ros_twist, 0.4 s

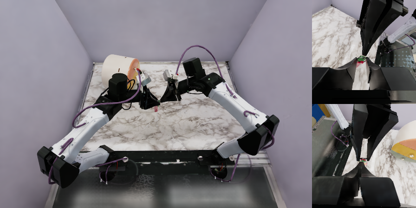R 227 9 296, -21 92 -32, 98 21 -2, 2. L 228 38 288, 23 -94 -24, -90 -30 32, 30. Camera -113 44 852, 49 -1 -87, -1 -100 0

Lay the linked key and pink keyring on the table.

right_twist: {linear: {x: 0.002, y: 0.000, z: 0.000}, angular: {x: 0.00, y: 0.00, z: 0.00}}
right_gripper: {position: 0.000}
left_twist: {linear: {x: -0.003, y: 0.000, z: 0.002}, angular: {x: 0.27, y: -0.20, z: -0.10}}
left_gripper: {position: 0.015}
